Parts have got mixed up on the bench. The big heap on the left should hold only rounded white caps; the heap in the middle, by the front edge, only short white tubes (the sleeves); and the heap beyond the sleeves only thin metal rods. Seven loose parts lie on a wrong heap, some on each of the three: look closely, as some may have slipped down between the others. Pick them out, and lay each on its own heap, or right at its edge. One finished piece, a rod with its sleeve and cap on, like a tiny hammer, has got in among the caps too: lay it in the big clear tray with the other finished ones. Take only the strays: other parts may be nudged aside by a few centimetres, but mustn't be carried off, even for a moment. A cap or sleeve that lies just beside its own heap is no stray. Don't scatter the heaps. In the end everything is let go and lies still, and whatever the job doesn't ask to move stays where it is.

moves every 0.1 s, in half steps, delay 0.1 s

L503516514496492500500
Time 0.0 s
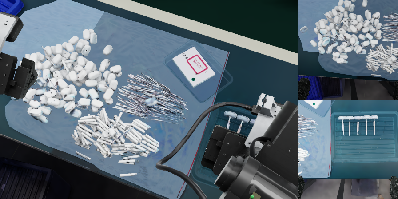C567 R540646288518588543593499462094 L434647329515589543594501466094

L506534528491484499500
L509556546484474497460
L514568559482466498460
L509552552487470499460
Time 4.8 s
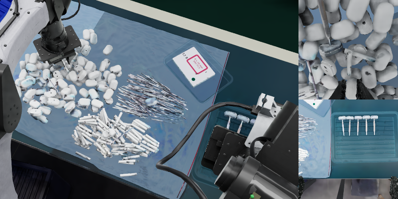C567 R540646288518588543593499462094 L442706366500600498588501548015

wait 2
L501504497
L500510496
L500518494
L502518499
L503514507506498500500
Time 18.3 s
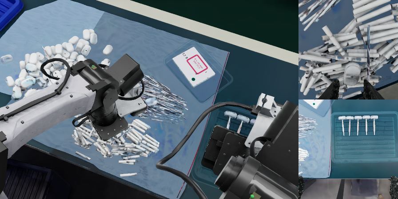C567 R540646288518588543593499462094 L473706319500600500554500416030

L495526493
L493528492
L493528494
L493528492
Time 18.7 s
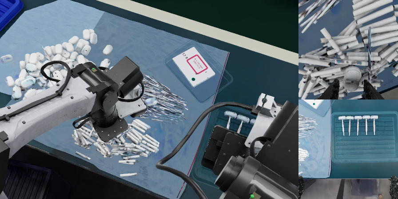C567 R540646288518588543593499462094 L474708319500600500554500416030

L493526492
L492526490495500504500
L492522490495500504500
L490522491495500504500
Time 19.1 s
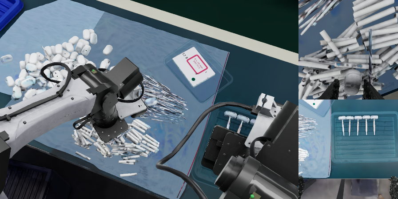C567 R540646288518588543593499462094 L474709319501600501554500416030

L490522491493500505500
L489522489493500505495
L492518490495500504495
L493516494495500504494
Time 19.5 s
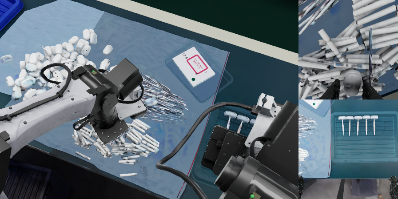C567 R540646288518588543593499462094 L473710318500600500554500416025

L497510497496500501494
L499506498498500501494
L500502500498500501494
L500502500498500501495
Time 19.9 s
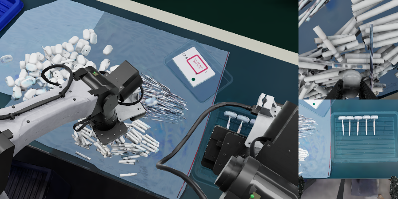C567 R540646288518588543593499462094 L473711318499600499554500416020

L500502500500500500495
L500492500500500500507
L500484500
L500472500
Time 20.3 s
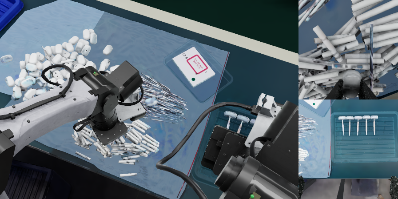C567 R540646288518588543593499462094 L473711318499600499554500416020

L500460500
L500462500
L500466500
L497474497
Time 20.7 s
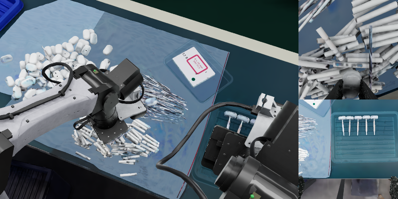C567 R540646288518588543593499462094 L473710318499600499554500416020

L497474497
L499474498
L499474498
L500478500
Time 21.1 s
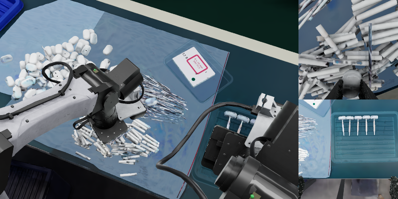C567 R540646288518588543593499462094 L473709318498600498554499416020

L499482498
L499486498
L500488500
L501492502
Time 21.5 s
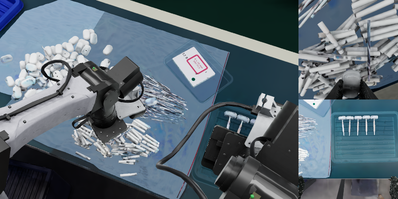C567 R540646288518588543593499462094 L472707318498600498554499416020

hold
hold
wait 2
L495484504500494500500
L488466507500490500500
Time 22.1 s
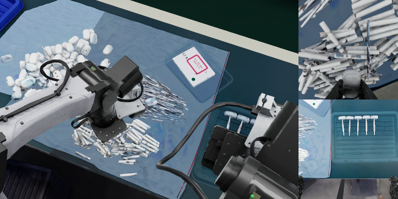C567 R540646288518588543593499462094 L473706318499600499554500416020

L467464514500476500500
L445470518500462500500
L427486521496450501500
L422496521496446501500
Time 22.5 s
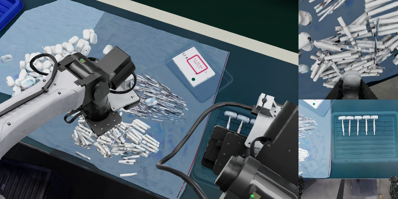C567 R540646288518588543593499462094 L469701321500600501561500421020

L423506516494446502500
L423512512493446503500
L422516508493446503500
L422518508493446503500
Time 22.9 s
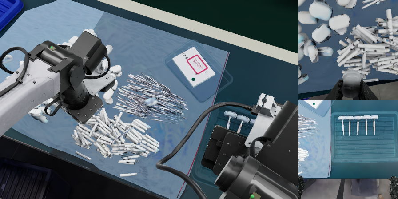C567 R540646288518588543593499462094 L457698327501600502579500439020

L424522507493446503500
L426524508493446503500
L434540507494446502500
L443552507494448500500
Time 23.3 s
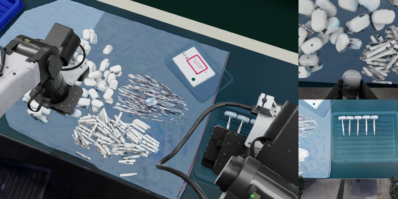C567 R540646288518588543593499462094 L446699330500600501592500461020

L463548503496462500500
L479552508500468500500
L493558509500474500500
L494562507500476500500
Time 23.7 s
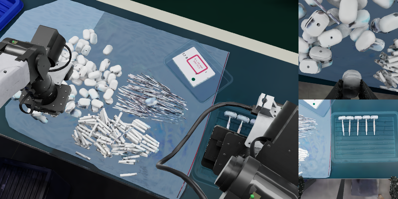C567 R540646288518588543593499462094 L440703330500600499597500477020

L492560507500478500500
L492554507497482499500
L494552507497486499500
L495550504496488500500
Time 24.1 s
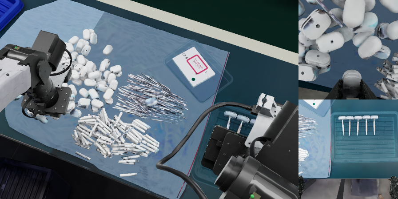C567 R540646288518588543593499462094 L440707331500600500599500483020

L496552500496490501500
L495554498496490501500
L495554498496492501500
L496550500496492500500
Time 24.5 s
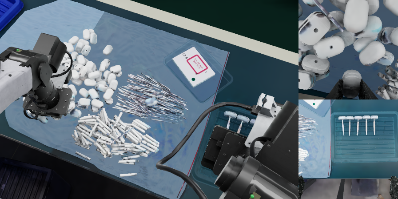C567 R540646288518588543593499462094 L440710331500600501599500484020

L496544500496492500500
L496538500496492500500
L495536498494492500500
L494534496494492502500
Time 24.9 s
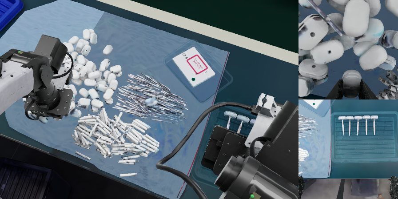C567 R540646288518588543593499462094 L440712331500600501599500484020

L492534496494492502500
L494528496496494501500
L495516498
L498506501
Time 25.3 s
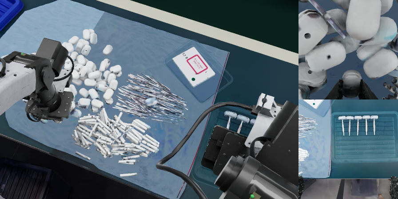C567 R540646288518588543593499462094 L439715331500600499599500487020

hold
hold
hold
hold
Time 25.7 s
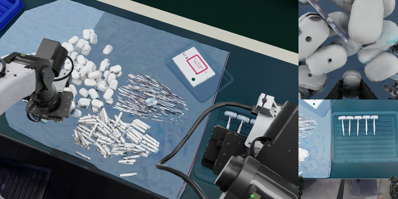C567 R540646288518588543593499462094 L439716331500600499599500488020

L499500498498500501514
L499500498498500501509
hold
hold
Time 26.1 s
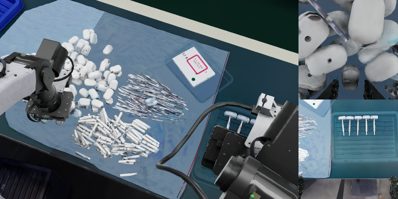C567 R540646288518588543593499462094 L439716331500600499599500488030

hold
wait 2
L499474498
L499450498
L498428507500488500495
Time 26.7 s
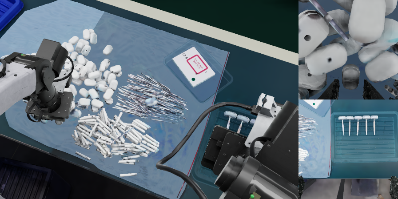C567 R540646288518588543593499462094 L439716331500600498599500488030

L496412518502476499495
L490418531502462499494
L484430538500454500494
L479452546497450499494
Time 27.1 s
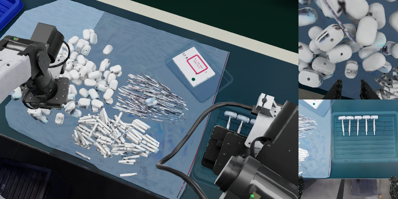C567 R540646288518588543593499462094 L438705336500600500600500500022

L478474549494448500494
L478490551494446500494
L481492552494446500495
L487490535496462500500
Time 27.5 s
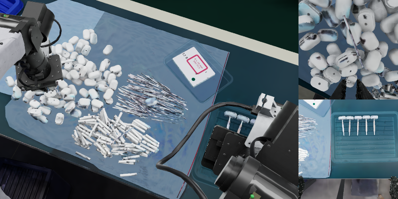C567 R540646288518588543593499462094 L434702346500600500597500526014

L489490532497466499500
L490492525497468499500
L492494531497468499500
L492496524497474499500
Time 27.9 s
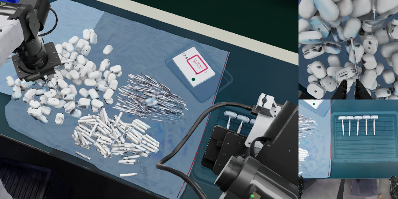C567 R540646288518588543593499462094 L432702353500600499590501543012

L496500517497480499500
L497502510498484501500
L499504509500486500500
L498506511500488500500
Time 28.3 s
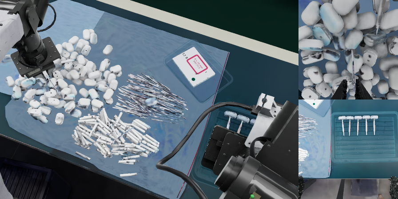C567 R540646288518588543593499462094 L431704355500600498585501553012

L499506515501488497500
L499508520502488499500
L501502519504492499500
L503496518506496498500
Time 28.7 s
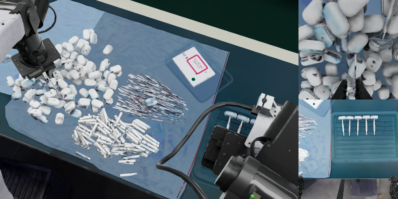C567 R540646288518588543593499462094 L430706355499600496582503557012

L503492518506498498500
L503492518506498498500
L503492518506498498500
L503492514506500498500
